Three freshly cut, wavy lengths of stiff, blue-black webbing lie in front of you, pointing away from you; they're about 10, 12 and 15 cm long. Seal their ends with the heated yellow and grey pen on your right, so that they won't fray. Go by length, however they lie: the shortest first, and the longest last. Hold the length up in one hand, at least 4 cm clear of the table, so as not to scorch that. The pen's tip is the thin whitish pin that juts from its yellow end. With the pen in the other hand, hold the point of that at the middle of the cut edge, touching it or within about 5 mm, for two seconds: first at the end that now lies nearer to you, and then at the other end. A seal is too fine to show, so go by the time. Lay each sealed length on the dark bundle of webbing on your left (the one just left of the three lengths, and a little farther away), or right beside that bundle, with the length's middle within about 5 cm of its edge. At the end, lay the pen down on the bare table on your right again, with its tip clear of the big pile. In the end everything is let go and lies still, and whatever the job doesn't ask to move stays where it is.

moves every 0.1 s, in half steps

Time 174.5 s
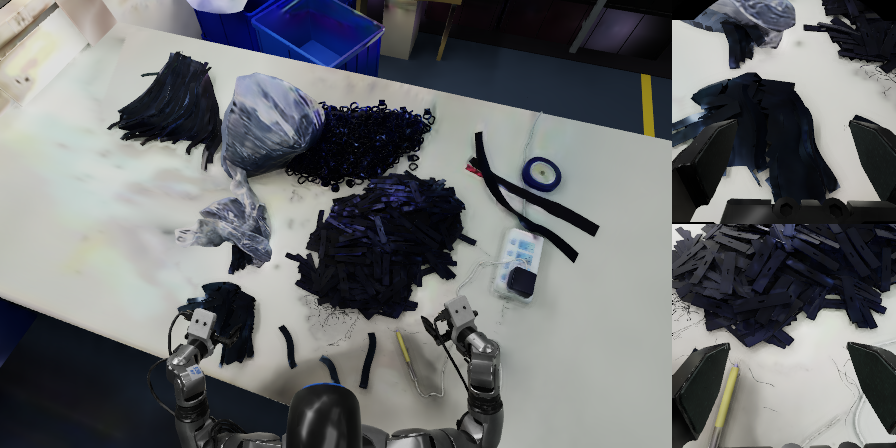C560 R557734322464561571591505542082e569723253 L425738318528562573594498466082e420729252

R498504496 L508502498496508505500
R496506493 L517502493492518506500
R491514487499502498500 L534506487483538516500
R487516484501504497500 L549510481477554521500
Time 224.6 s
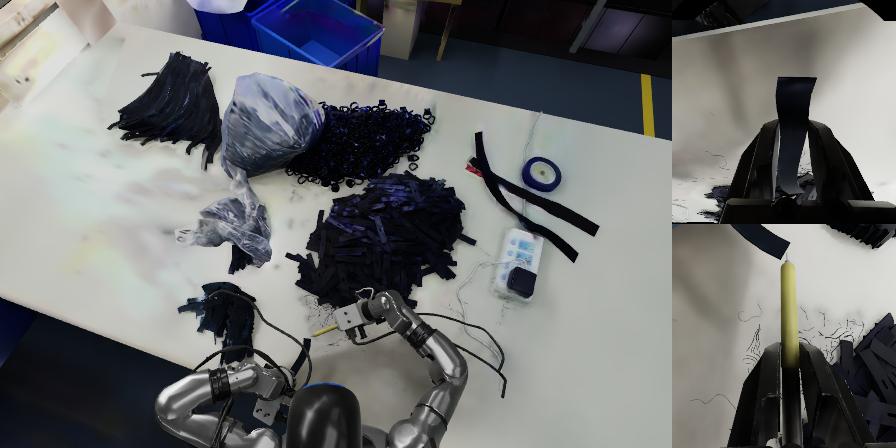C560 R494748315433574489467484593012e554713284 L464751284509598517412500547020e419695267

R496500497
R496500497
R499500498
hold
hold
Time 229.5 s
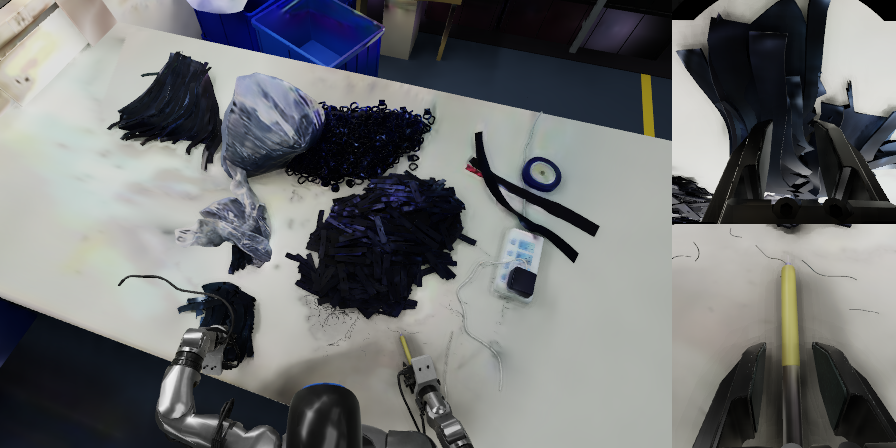C560 R543770297480564574597502525032e565722223 L418764314504596527401501512030e418700266

R497508490 L497496504
R498506492
R498504496
R498504496
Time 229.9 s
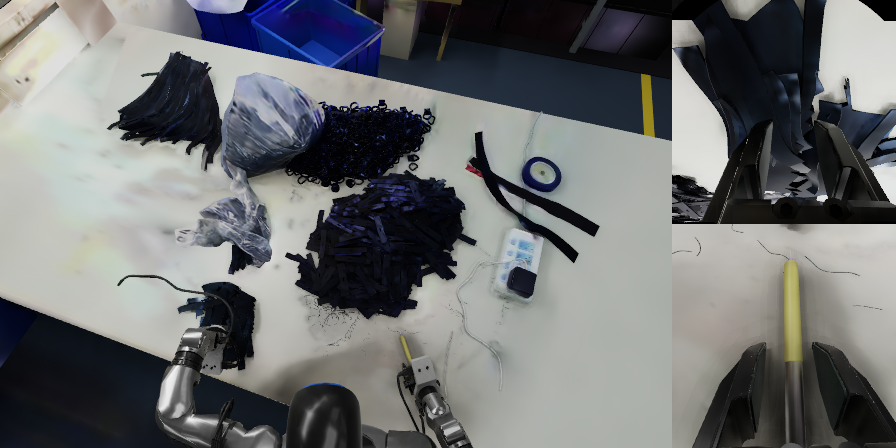C560 R543770297480564574597501525032e565722223 L418764314504596527401501512030e418699266

R498502496
R498502496
R498502496
R498502496
hold
R499490498 L500486500
R500480500 L500472500
R504452503 L500442496500500500505
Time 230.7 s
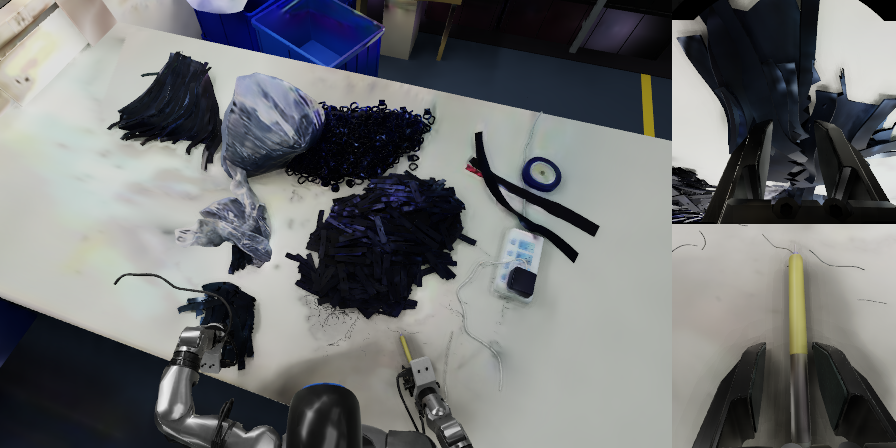C560 R543770295479566572597502526032e565721223 L418761315504596528401500511030e418699265

R505426509 L503424489497502499505
R505418513507500501513 L503422480497502499513
R505424513507500501513 L503434471496502500511
R507440514507502501512 L502454474496500500511
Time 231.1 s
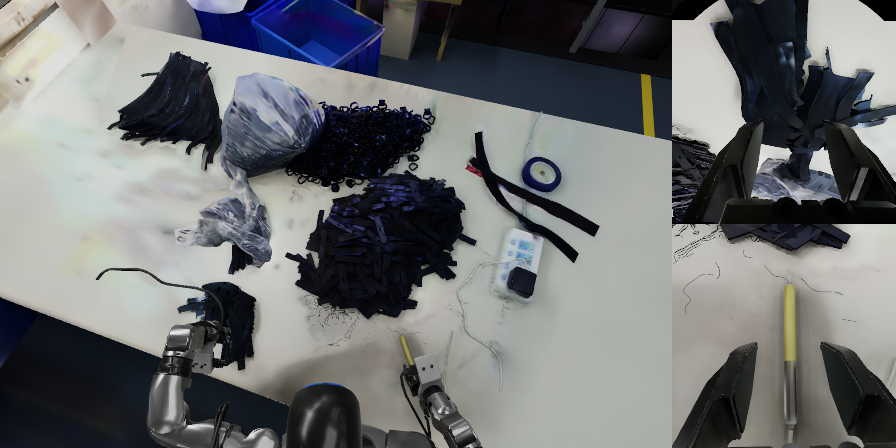C560 R544760295479567571597502526044e568715222 L418747313504596529401501511044e418694262

R507454512507502501505 L505470479496502500506
R504470512507502501500 L505488488
R503480510506500499500 L506496494
R501488511506500499500 L504500500
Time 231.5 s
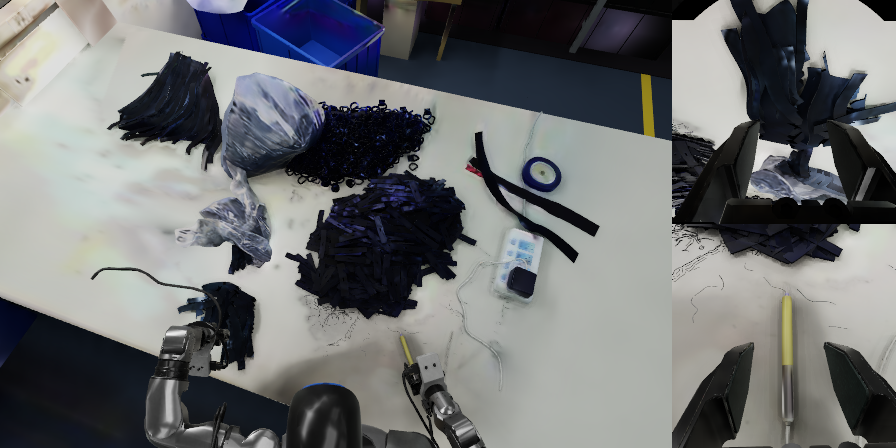C560 R544755295479566572597503526049e568713222 L418743311504596528401501511049e417693260

R503490510 L504502500
R502490508 L504502500
R503490510
R503490510
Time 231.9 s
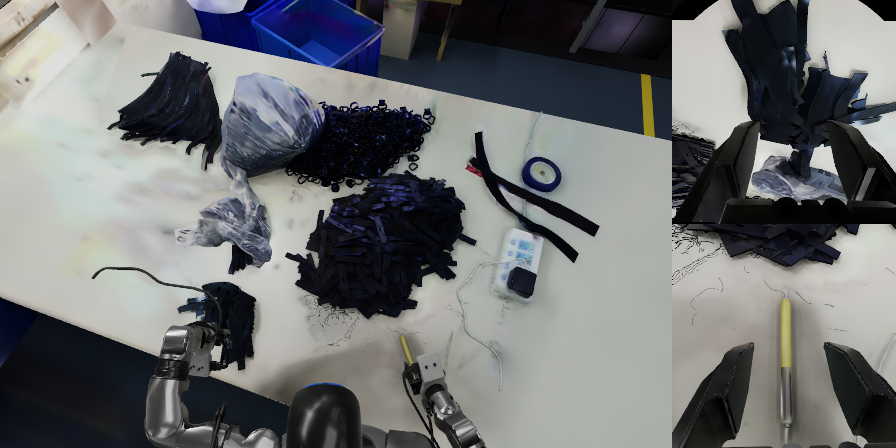C560 R544755296479565573597502525049e568712222 L418743311504596527401501512049e417693260

R501494506
R502496504
R501498502
hold
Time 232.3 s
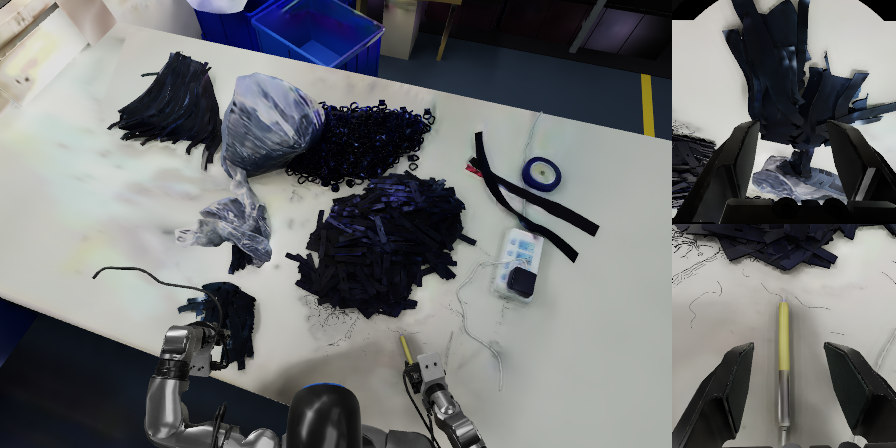C560 R544754296480564574597502525049e568712222 L418743311504596527401501512049e417693260

hold
hold
hold
hold
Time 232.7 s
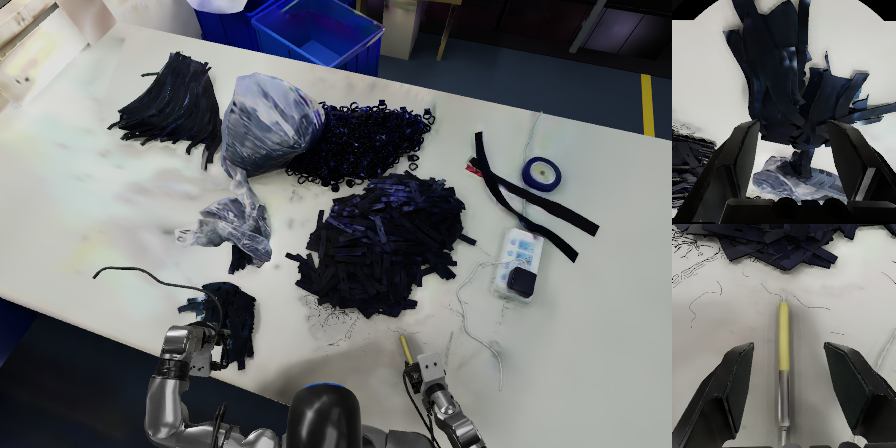C560 R544754296480564574597502525049e568712222 L418743311504596527401501512049e417693260

hold
hold
hold
hold
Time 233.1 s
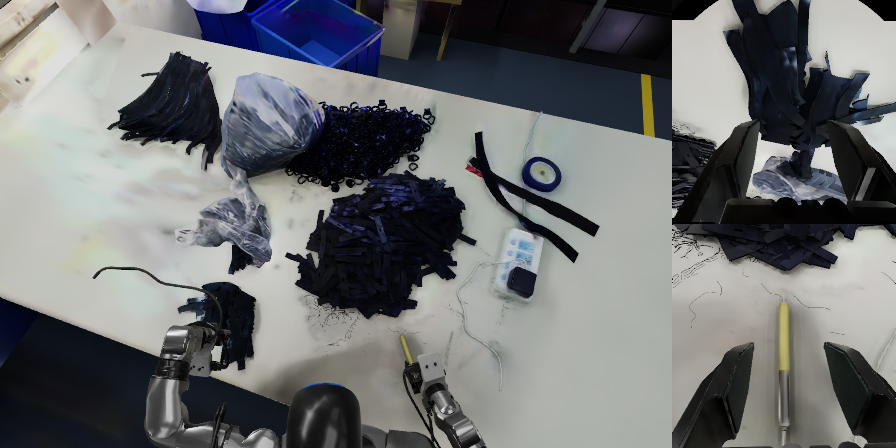C560 R544754296480564574597502525049e568712222 L418744311504596527401501512049e417693260

hold
hold
hold
hold
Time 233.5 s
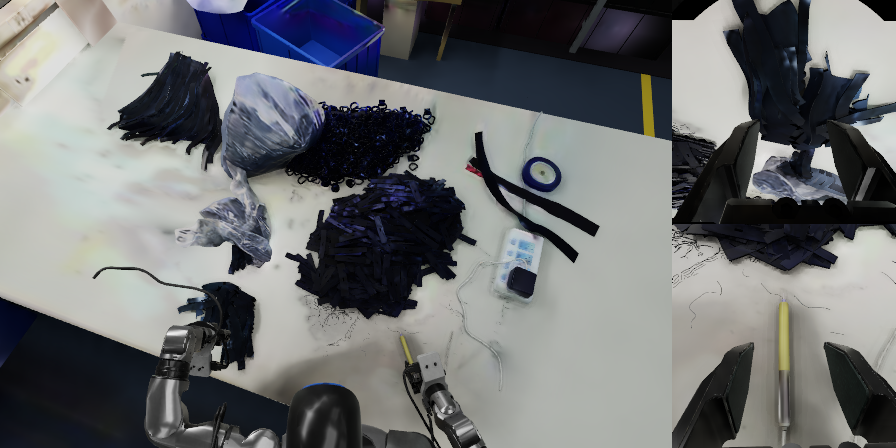C560 R544754296480564574597502525049e568712222 L418744311504596527401501512049e417693260

done
